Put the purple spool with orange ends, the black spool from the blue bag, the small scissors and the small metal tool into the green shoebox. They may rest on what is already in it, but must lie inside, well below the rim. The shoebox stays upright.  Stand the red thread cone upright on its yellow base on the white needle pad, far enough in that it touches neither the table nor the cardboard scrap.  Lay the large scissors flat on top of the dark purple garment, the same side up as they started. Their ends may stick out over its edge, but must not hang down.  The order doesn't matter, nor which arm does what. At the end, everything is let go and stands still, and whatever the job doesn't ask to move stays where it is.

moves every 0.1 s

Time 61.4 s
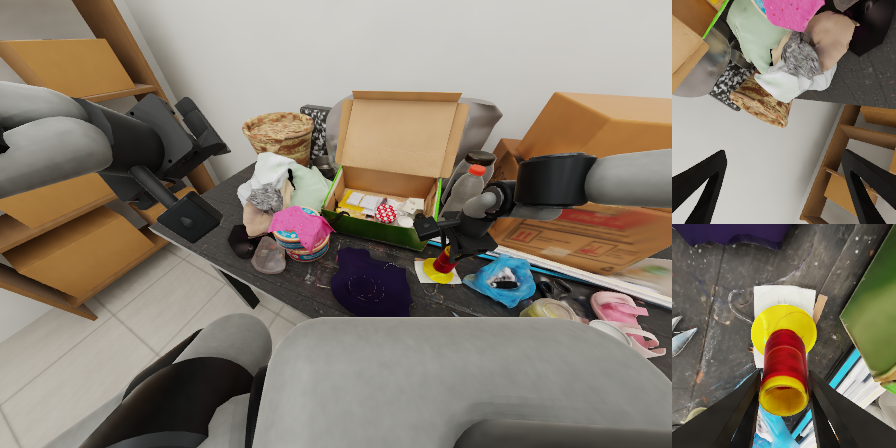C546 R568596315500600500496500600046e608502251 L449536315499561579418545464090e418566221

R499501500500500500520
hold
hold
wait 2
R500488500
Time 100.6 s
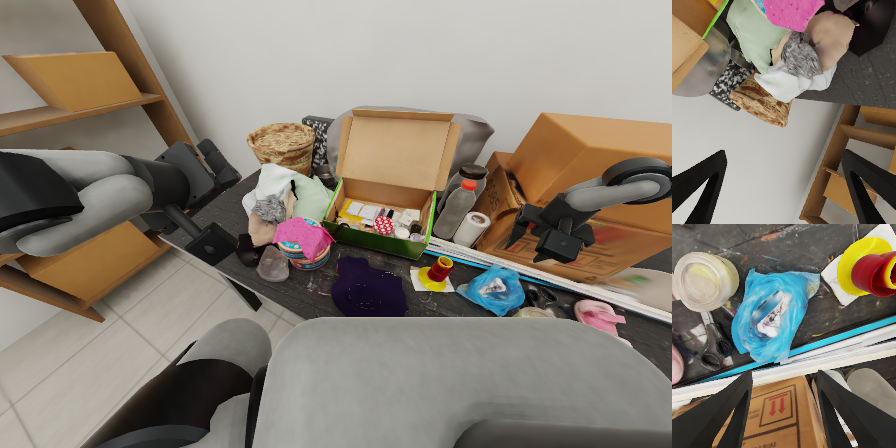C545 R607592317494600494425499566051e614507243 L451550322500561579418546465090e425575221

R531507482499505500500
R532508484498505500500
R532508486498504501500
R531507488499504501500
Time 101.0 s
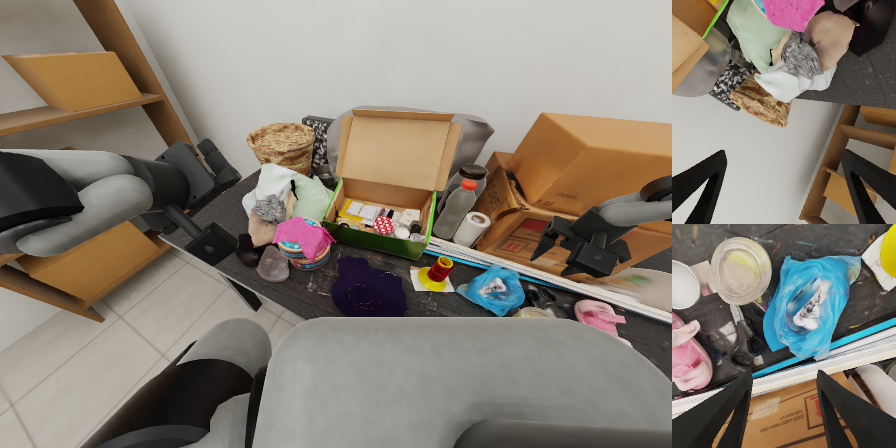C545 R619595312493600493429500570051e615508242 L451550322500561579418546465090e425575221

R532508492
R534508497
R532509499
R525515502
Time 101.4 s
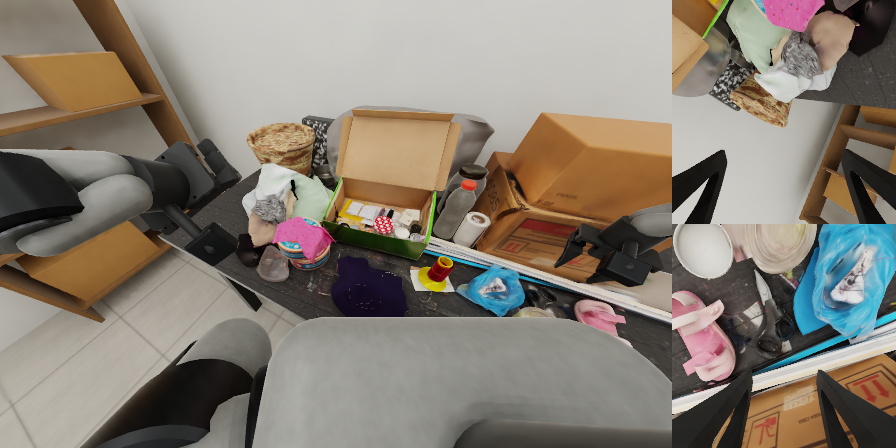C545 R635600310493600493431500573051e616509247 L451550322500561579418546465090e425575221

R522520503
R519520501
R511514500
R504513501
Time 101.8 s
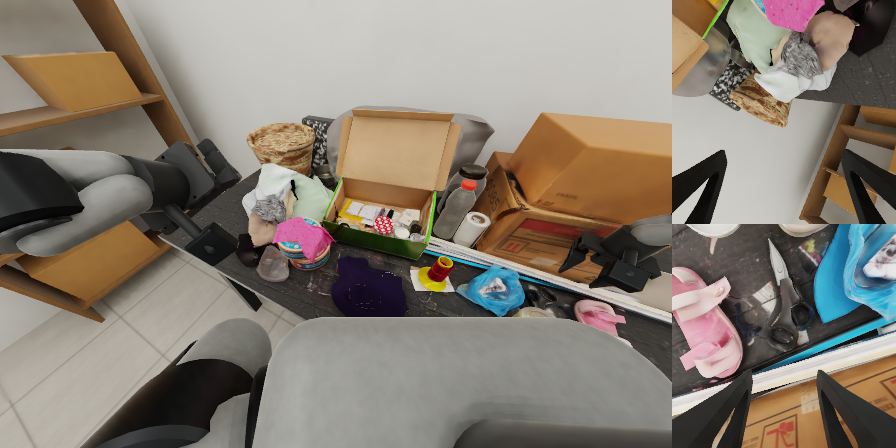C545 R642607310493600493431501572051e617513254 L451550322500561579418546465090e425575221

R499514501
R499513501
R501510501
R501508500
